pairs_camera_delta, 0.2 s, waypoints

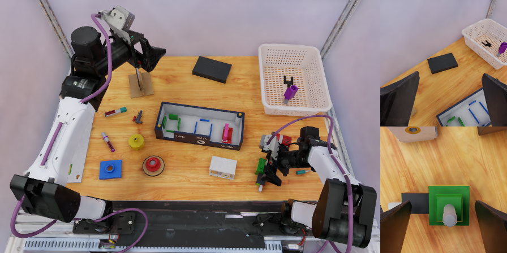R 270 145 975, -68 16 72, 34 -80 50, 85. L -108 -231 751, 68 -62 39, 73 57 -36, 84. Camera 974, 0 -50 -87

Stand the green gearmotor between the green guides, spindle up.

R: position x=+2 y=-5 z=+3 rotation rx=+1.5 ry=+1.3 rz=-0.7 | L: position x=+0 y=+0 z=+0
